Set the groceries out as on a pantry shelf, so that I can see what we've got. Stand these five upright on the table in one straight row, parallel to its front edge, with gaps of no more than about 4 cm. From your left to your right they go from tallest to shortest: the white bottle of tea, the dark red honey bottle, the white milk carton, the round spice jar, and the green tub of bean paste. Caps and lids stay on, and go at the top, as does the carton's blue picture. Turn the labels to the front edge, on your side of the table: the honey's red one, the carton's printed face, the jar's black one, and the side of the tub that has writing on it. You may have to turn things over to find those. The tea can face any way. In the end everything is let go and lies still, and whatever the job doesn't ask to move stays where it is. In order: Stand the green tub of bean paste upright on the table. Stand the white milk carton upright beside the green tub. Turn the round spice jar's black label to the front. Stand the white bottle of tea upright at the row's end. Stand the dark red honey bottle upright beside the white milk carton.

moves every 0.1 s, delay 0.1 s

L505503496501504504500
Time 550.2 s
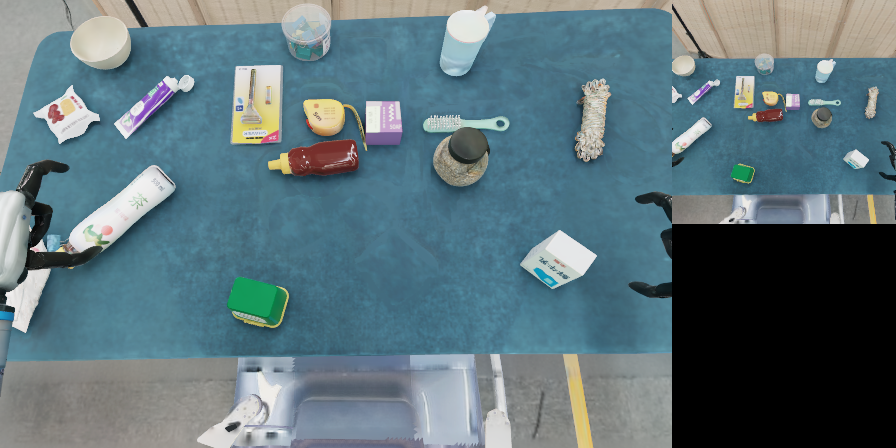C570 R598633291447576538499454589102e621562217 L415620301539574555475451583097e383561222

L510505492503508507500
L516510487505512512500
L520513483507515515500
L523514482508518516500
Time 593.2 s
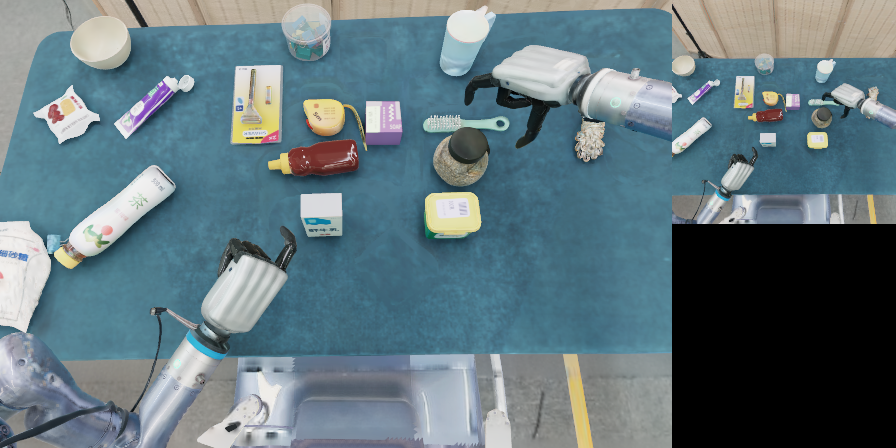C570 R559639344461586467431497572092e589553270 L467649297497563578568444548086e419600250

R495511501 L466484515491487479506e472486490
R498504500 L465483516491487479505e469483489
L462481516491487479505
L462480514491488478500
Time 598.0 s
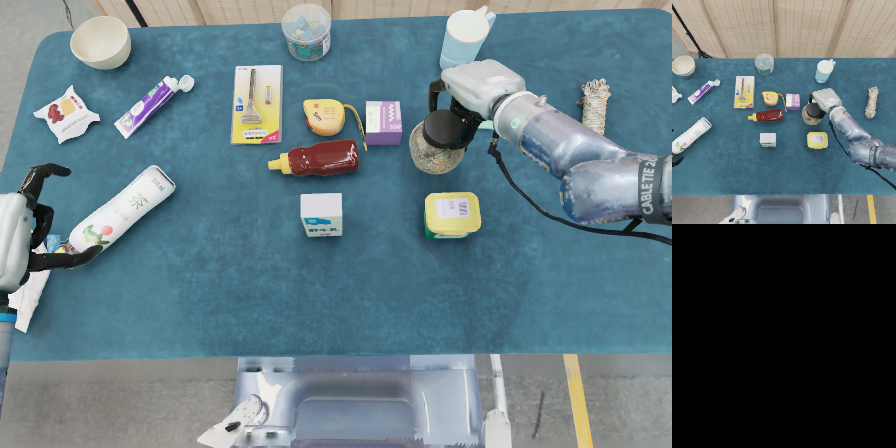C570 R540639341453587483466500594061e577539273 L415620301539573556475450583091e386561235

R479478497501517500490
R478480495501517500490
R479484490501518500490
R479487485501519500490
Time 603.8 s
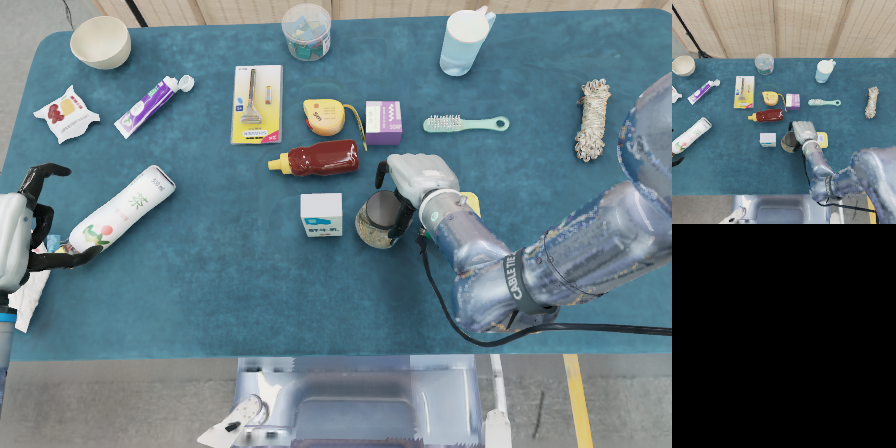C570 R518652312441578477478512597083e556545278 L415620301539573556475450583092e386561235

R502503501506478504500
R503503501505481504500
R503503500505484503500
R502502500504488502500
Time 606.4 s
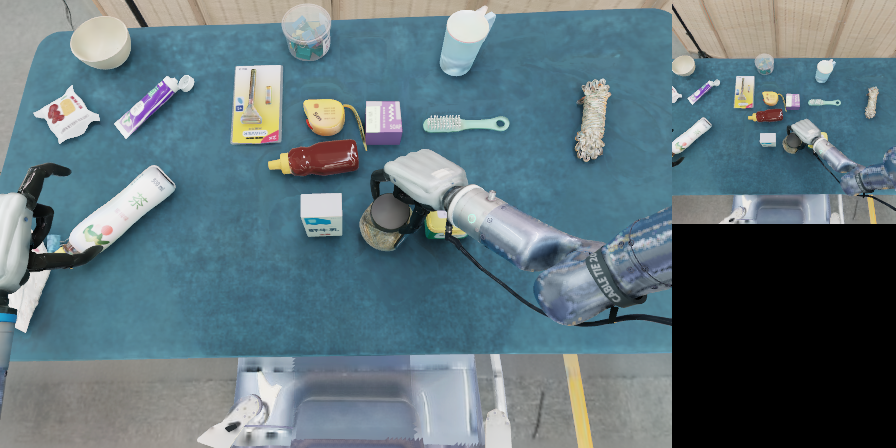C570 R519653312446577465447501585061e572552276 L415620301539573556475450583092e386561235

R495495502500521501490
R495497500500526502490
R496498500500528502490
R496498500501527501490
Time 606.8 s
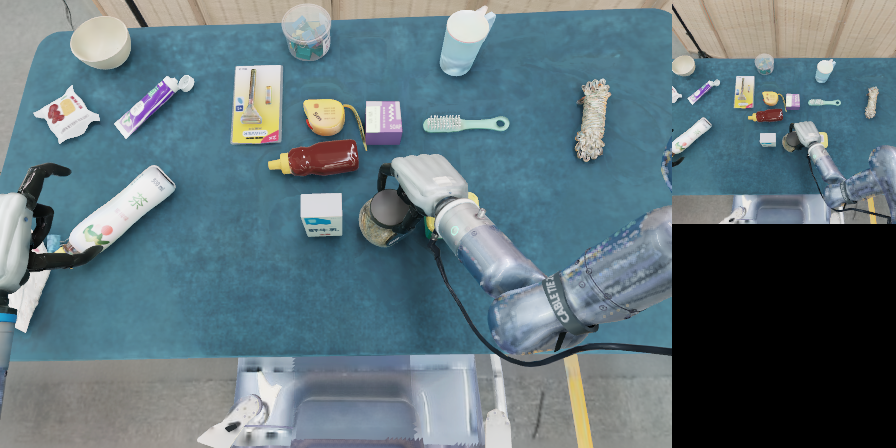C570 R519652313438576484475500597061e565555277 L415620301539573556475450583092e386561235

R496498501501524500490
R496499500500521500490
R497498501500515501490
R497498501501510501490
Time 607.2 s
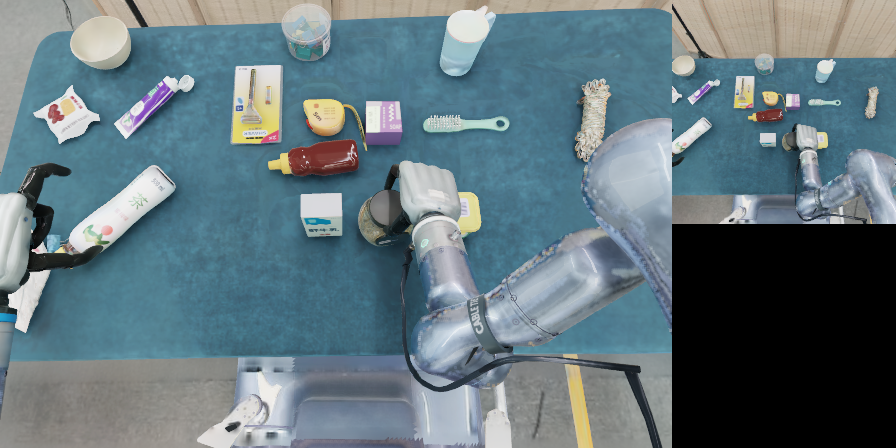C570 R518652313436576504507501600061e556562277 L415620301539573556475450583092e386561235

R499498501501505500490
R499498501
R499498501
R498498501
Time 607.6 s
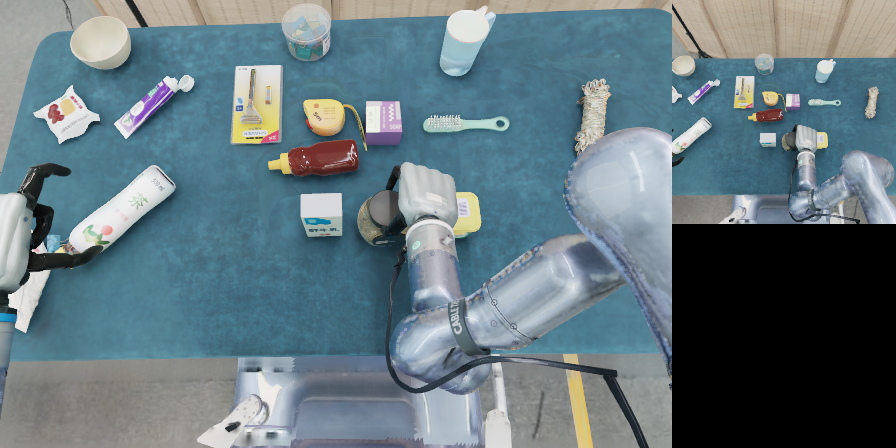C570 R518652313436576509514500599061e554564277 L415620301539573556475450583092e386561235

R498498501
R499498501
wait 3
R498501500501501501490
R496503501
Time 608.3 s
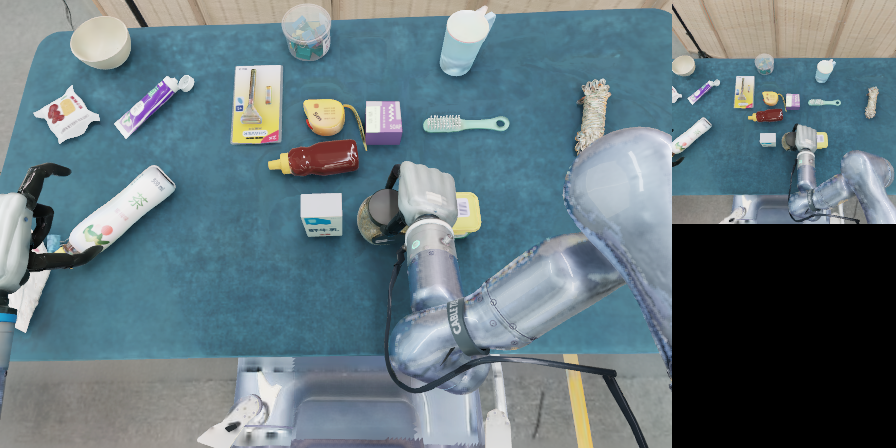C570 R518651313436576510514500599061e554564277 L415620301539573556475450583092e386561235

R497505500
R498505500501500501490
R499504499501500501529
R501503500500500500529
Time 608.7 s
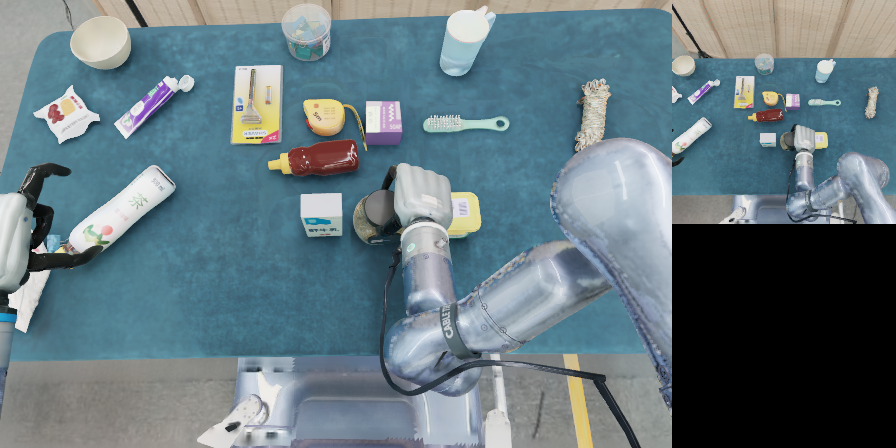C570 R517653313435575511515499599061e553566276 L415620301539573556475450583092e386561235

R502501501500500500518
R502501500500500500506
R502502499
R501502499
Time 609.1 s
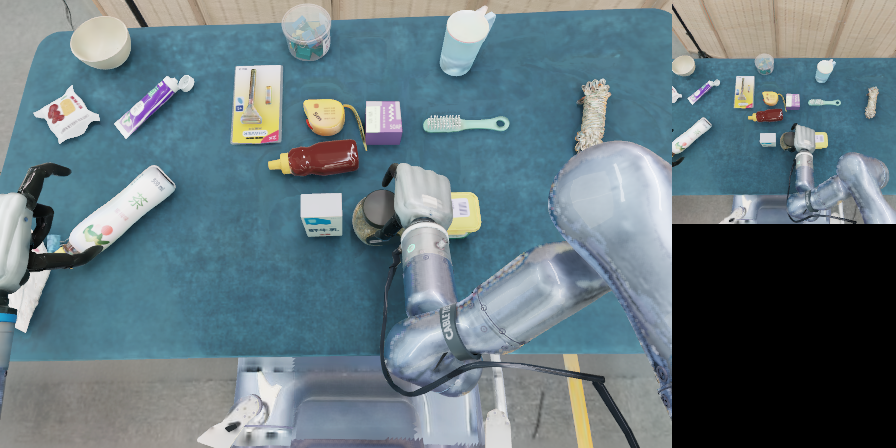C570 R517653313435575511515498599078e553566276 L415620301539573556475450583092e386561235

hold
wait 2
R510492498498499500500 L497507508496498501500
R519484497496497501500 L494514517492495501500
R538480499493494503500 L491524525488492502500
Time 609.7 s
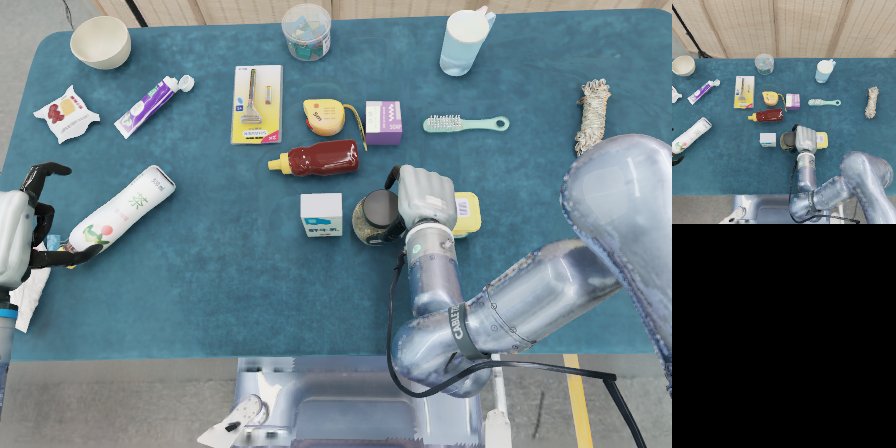C570 R519651312434575509513500599078e557563276 L414622303537576554473453584092e387561237

R550481497489491505500 L488531529485490502500
R564483495491491504508 L485536527483488502500
R565484493494491503508 L483539523483487503500
R567487489502494500510 L486534517484486504500
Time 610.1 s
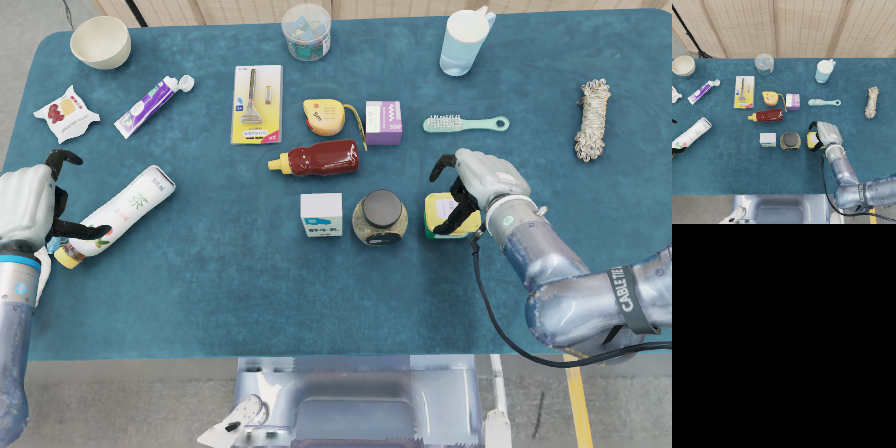C570 R539644311430571492501512599082e582546272 L408635313526588541461470587092e390558246

R566485488509496498508 L489528513485486505500
R564487482515499496508 L493519511486486505496
R565485482520500495506 L495514509485486506500
R562488476523502494505 L498510508485486505500
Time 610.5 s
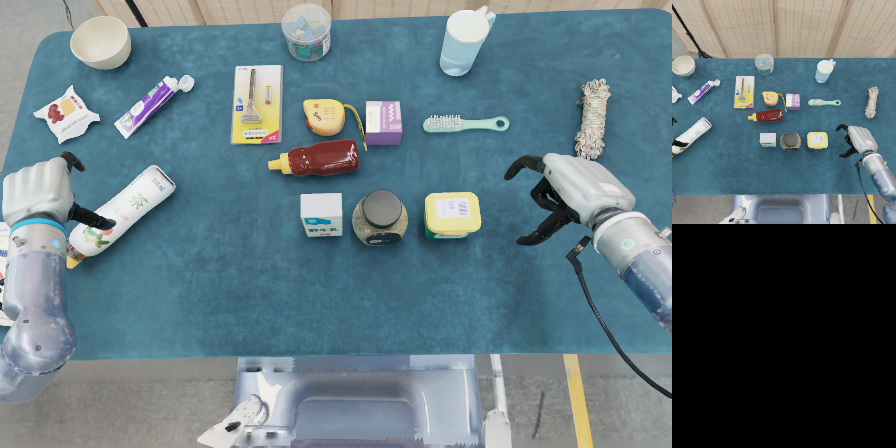C570 R566638306432573500496497600090e604543256 L402646317510597524446485583092e397558256

R563489474524503491500 L500508508486487504500
R553492473522504491500 L501509507488489503500
R548492475520505491500 L502510506490491502500
R533494481515504493500 L502513504494493501500
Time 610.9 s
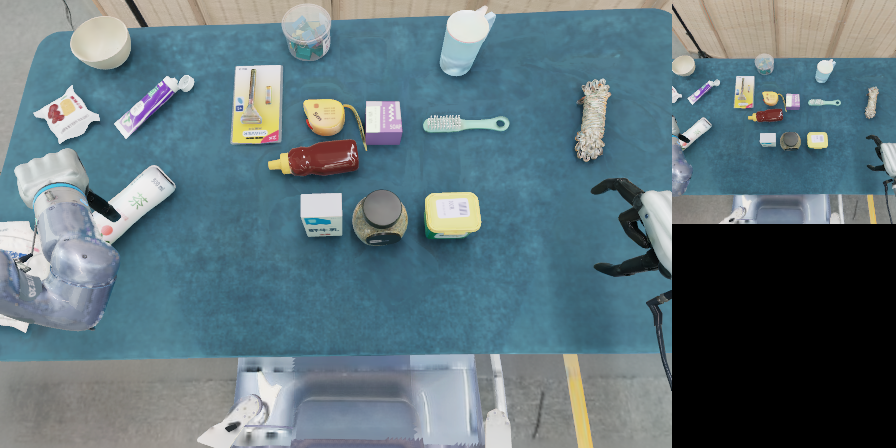C570 R590634296442577527499466594092e616556239 L401650320500600505433497574092e406557265

R524496486511503495500 L502515503497496500500
R510497494506501498500 L501511500
R504499498 L501504500
hold
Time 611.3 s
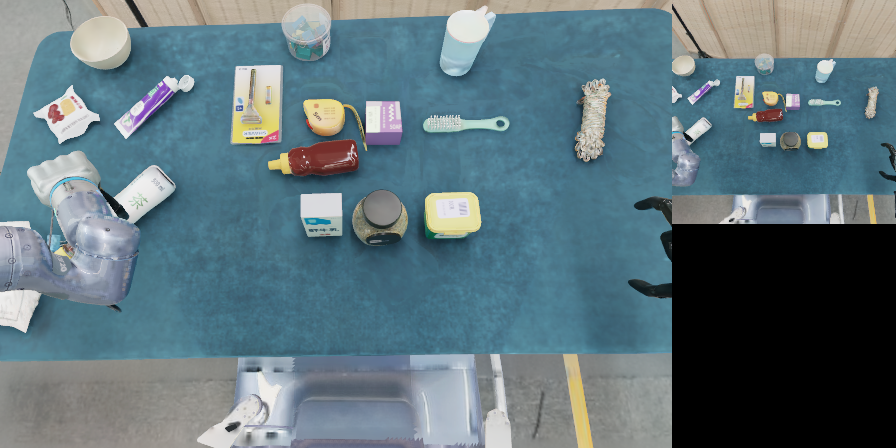C570 R598633291448576538500455589092e618563230 L401654320500600500430500571092e410560268

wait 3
L500510500
L501520500499500500500
L501525499
L500524500
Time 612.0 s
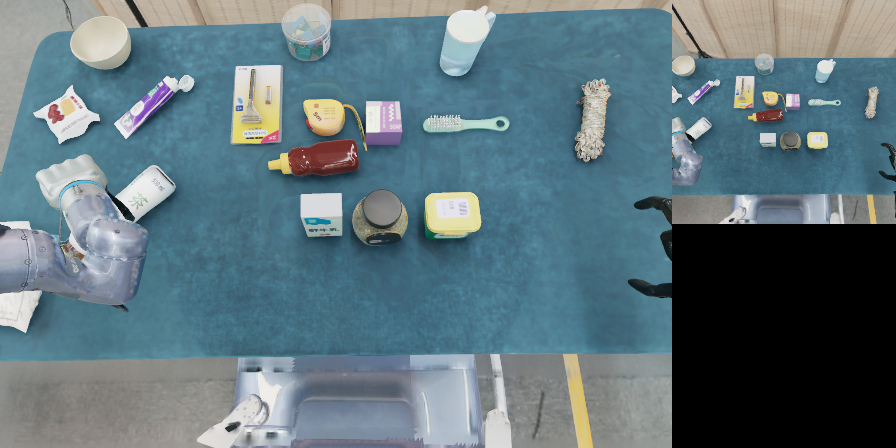C570 R598633291448576538500455589092e618563230 L402659321500600500430500571092e411563268

L499519500
L500515499
L499508499500500500460
L499504499500500500460
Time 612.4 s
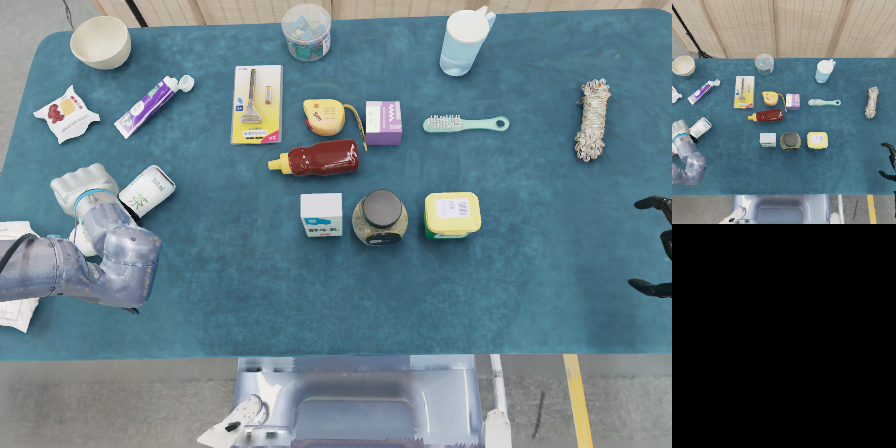C570 R598633291448576538500455589092e618563230 L402666321500600499430500571080e413569268

L499501500500500501460
L499500500500500501476
L498500500500499500478
L498500500500499500478
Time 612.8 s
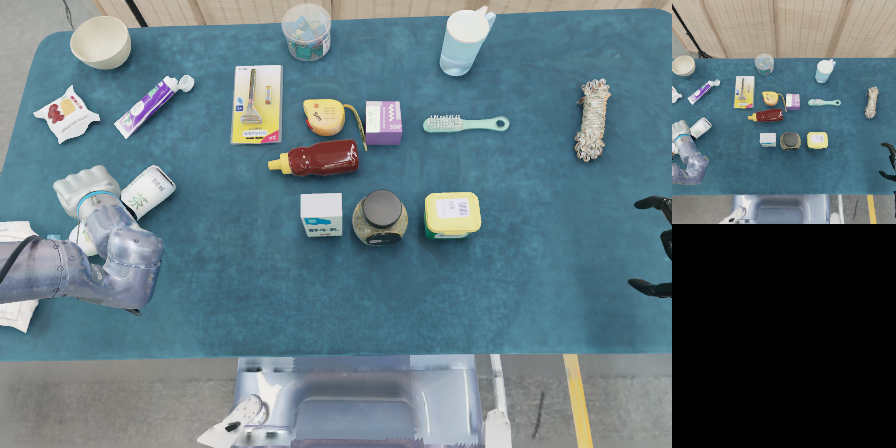C570 R598633291448576538500455589092e618563230 L402666321500600499430500571053e413570268

L498500500500500500478
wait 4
L501492500500503501490
L503483500500505501490
L505477502499511503490
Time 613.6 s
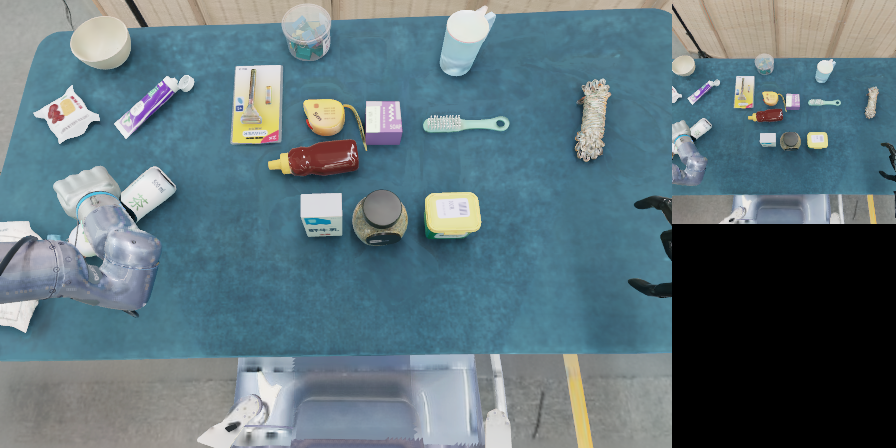C570 R598633291448576538500455589092e618563230 L403666320500600498431502573053e412568268

L506474505500516505490
L510475505500521507490
L512477503499525508490
L511478504500526509490
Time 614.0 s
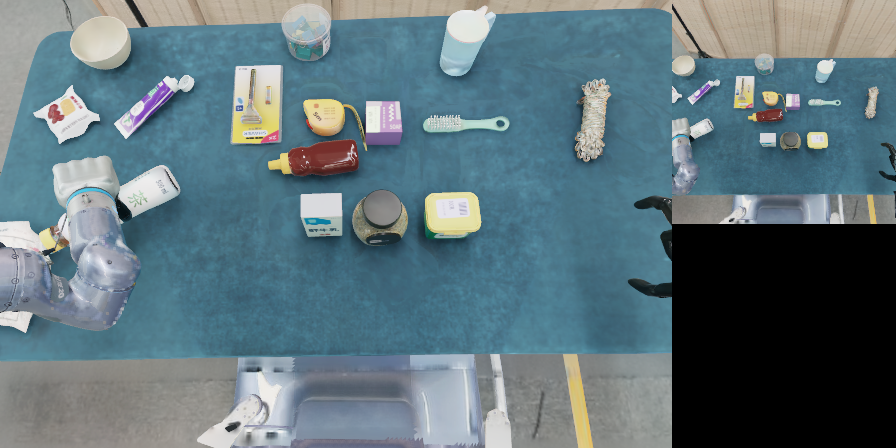C570 R598633291448576538500455589092e618563230 L406657320493600497451499587052e409560267

L510480504501526510490
L508483502502525511490
L507484501503525512490
L505485502505524513490
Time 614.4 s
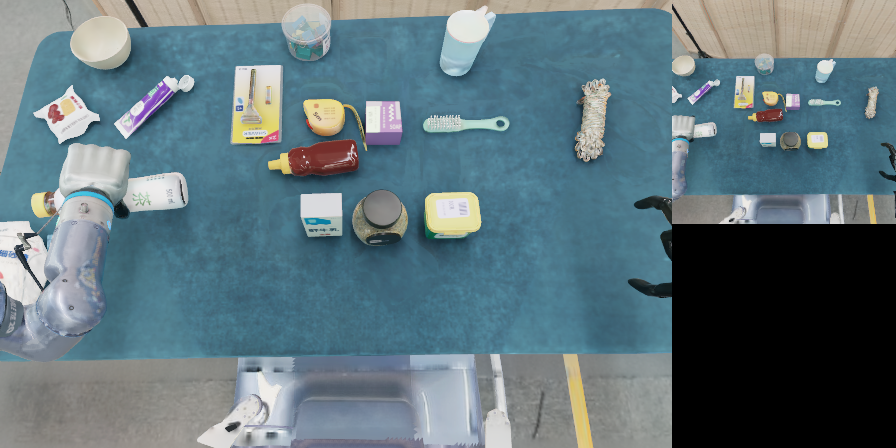C570 R598633291448576538500455589092e618563230 L411651321478598503487494599052e406555265

L502485503508523513490
L501487501510521514490
L500489501511520515490
L502490500513519516490
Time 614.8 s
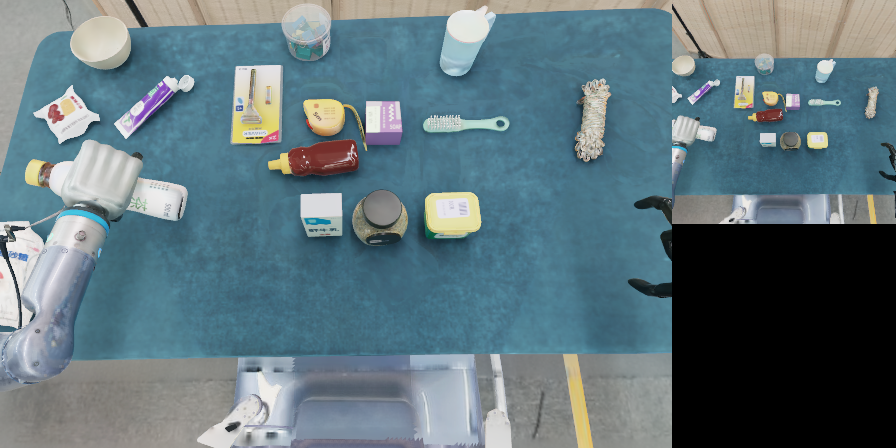C570 R598633291448576538500455589092e618563230 L412647320464591521521486597052e403557263

L504490500514519517490
L508492498515517517490
L511493498515516517490
L518493496515514517490
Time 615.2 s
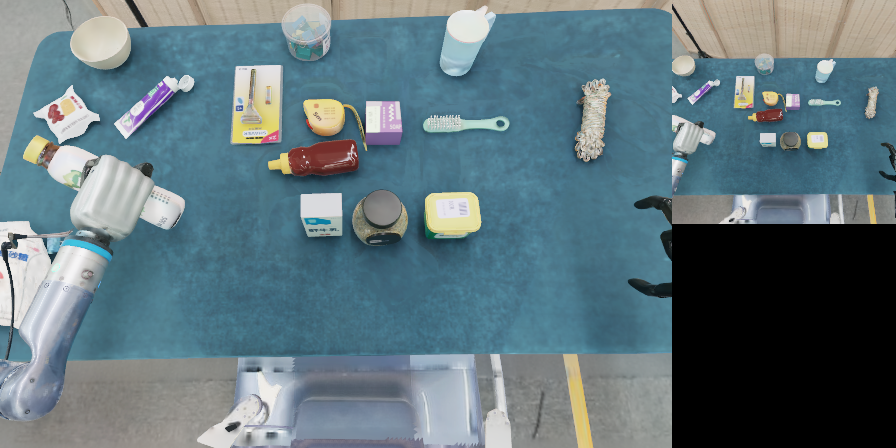C570 R598633291448576538500455589092e618563230 L414645319452574547549479584052e403567261

L522492495515513518490
L530493493515512519490
L534493493515511520490
L539495492514511519490
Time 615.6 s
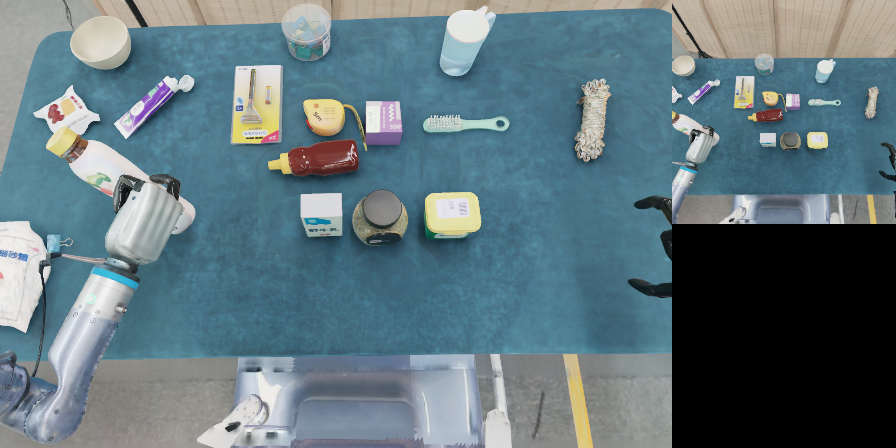C570 R598633291448576538500455589092e618563230 L423643317444547569570482569052e408579259

L542495491514510519490
L544498491514509518490
L544501491513509517490
L536506493511507514490e516524489
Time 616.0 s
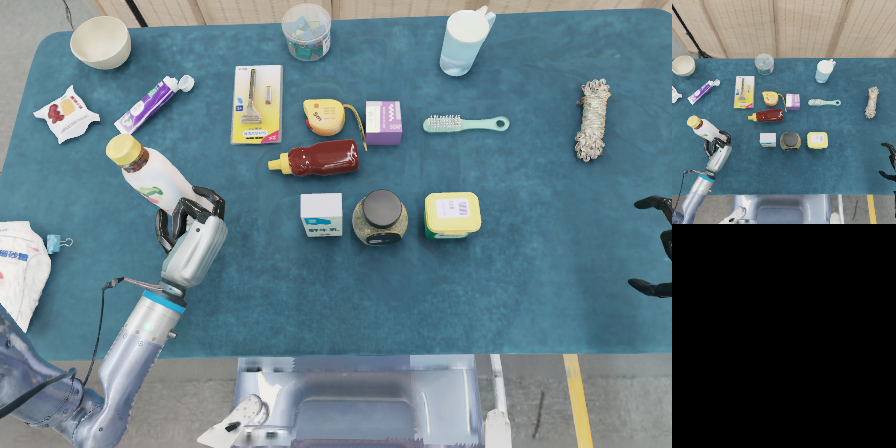C570 R598633291448576538500455589092e618563230 L440643313446517582583493556052e416591258

L529510495509505511490e513522486
L516512497506502506490
L509511499504501503490
L502505500
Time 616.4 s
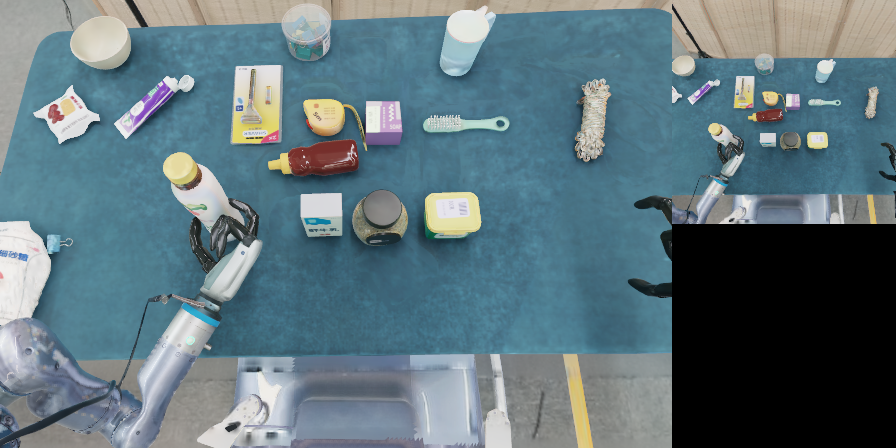C570 R598633291448576538500455589092e618563230 L450648311450501587587500550052e422599254

hold
L499496501
L499496501
L499496501
